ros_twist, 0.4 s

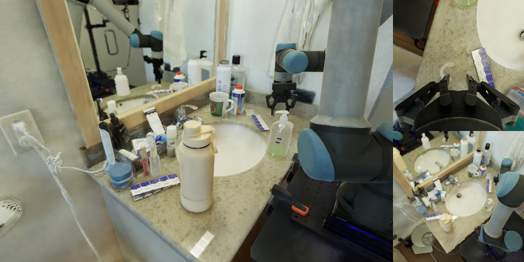R 370 -360 61, -11 1 -99, 92 39 -10, 46. Camera 121 582 499, 53 -67 -51, -79 -62 0

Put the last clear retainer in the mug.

twist: {linear: {x: -0.007, y: 0.018, z: -0.001}, angular: {x: -0.03, y: 0.68, z: 1.12}}
gripper: {position: 0.046}
